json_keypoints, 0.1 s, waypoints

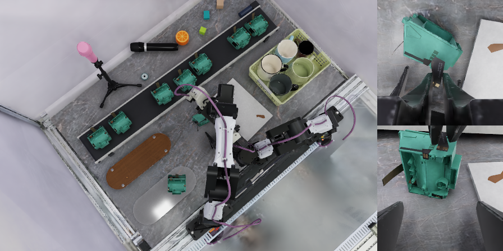R 271 55 40, 100 0 -1, 0 -100 3, 82. L 317 55 105, 43 15 -89, 27 -96 -3, 9. Camera 138 300 1402, 15 -12 -98, -62 -78 0
{"right": {"points": [151.5, 54.4, 41.5, 271.2, 106.1, 38.4, 271.7, 3.7, 41.6]}, "left": {"points": [265.9, 37.1, 211.8, 321.3, 41.0, 104.4, 313.4, 69.0, 105.3]}}

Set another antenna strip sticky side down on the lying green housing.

{"right": {"points": [152.4, 54.7, 41.9, 272.0, 106.9, 38.6, 272.8, 4.2, 41.5]}, "left": {"points": [265.6, 38.0, 211.7, 321.6, 40.7, 104.8, 314.6, 66.8, 105.2]}}
